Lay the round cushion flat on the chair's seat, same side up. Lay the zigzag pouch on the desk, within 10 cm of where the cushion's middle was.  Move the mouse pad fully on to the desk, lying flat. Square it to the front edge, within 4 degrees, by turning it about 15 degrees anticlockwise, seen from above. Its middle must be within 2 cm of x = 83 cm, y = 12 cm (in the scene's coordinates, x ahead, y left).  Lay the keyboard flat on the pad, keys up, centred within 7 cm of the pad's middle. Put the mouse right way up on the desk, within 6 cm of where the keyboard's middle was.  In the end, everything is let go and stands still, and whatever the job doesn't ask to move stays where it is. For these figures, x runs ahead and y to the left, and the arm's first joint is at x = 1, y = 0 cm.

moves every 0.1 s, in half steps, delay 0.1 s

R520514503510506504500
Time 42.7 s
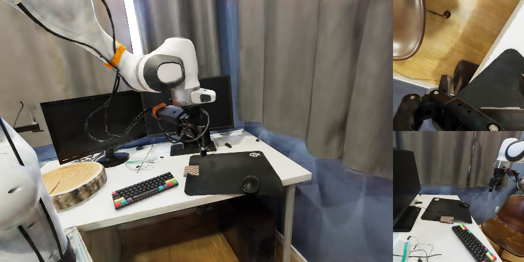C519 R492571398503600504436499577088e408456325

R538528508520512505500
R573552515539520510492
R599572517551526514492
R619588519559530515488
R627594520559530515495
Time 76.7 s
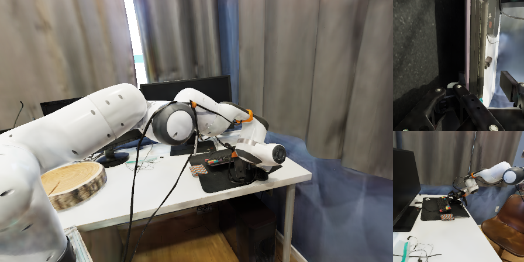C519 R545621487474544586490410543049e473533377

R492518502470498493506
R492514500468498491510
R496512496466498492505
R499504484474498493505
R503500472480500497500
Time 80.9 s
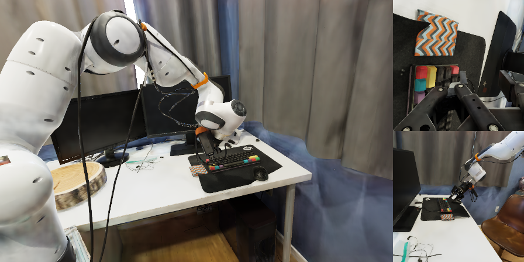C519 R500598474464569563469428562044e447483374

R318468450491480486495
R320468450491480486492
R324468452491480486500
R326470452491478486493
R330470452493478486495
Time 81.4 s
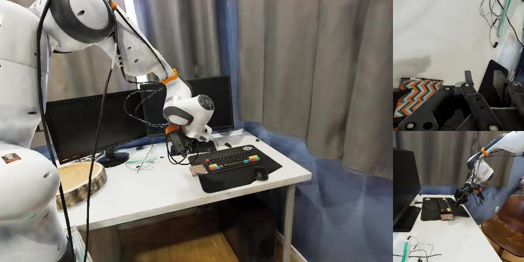C519 R467595469459573554457432560033e433470366

R332470454493480486492
R334470456493480486495
R336470455491482484493
R338468457491482486500
R338468459491484486493
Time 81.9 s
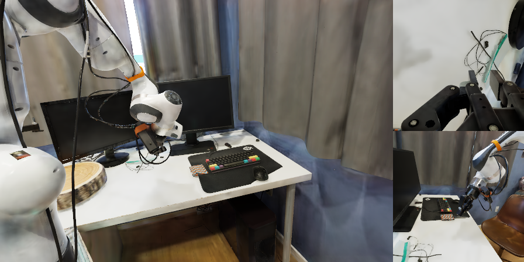C519 R434591463455577545445436554022e421463357

R340468459493484486500
R342474461493484486492
R344478461493484486500
R346486461493486486493
R346490463493488486500
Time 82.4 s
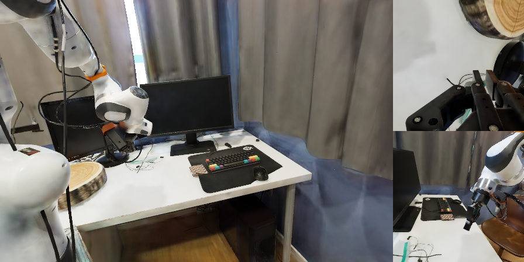C519 R402588457452581535435441548013e412459349

R346498465495488488494
R346504467495488488500
R348510469497488488494
R349516471498490490500
R361522476498492490500
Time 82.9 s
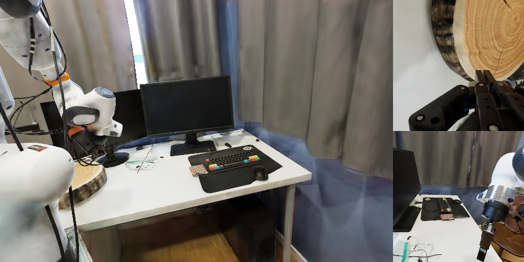C519 R371589450453584526427446542005e405458347

R371526482498494492500
R404524492498498494500
R428516503
R461508514500502498490
R481502519
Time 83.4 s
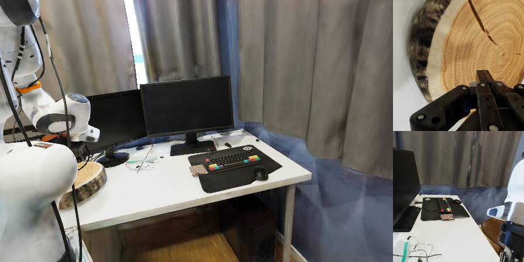C519 R350593444454586521423450538003e401459350

R491498520
R493496520502504498500
R495496518504504498500
R495498514
R494500508
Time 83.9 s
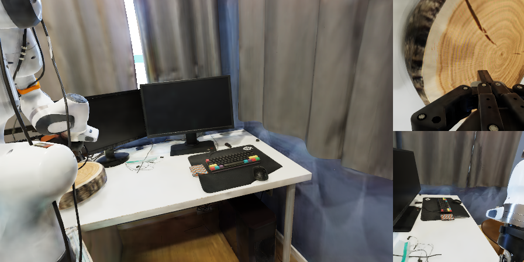C519 R349593446455586522423450539001e401460352

R494500504
hold
hold
hold
hold
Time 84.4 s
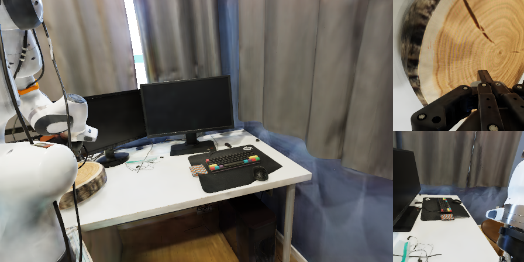C519 R348593447455586523423450539001e400461353

hold
R498526502
R492550506
R487584513
R479606521
R481602523
R483588523
